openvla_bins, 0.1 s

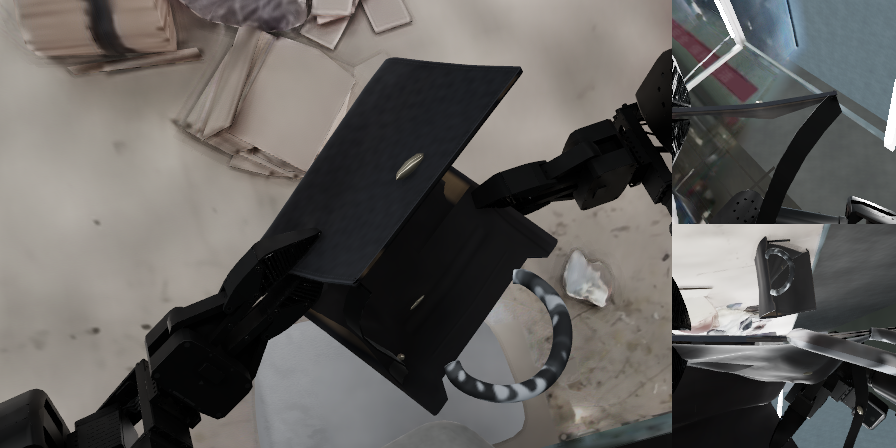R 133 -14 830, -94 32 -8, -7 -43 -90, 6. L -18 17 677, 70 -71 -10, 65 57 49, 7. Camera 1103, 0 -33 -94

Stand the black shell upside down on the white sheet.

124 127 122 116 118 137 0 132 113 116 116 118 137 0
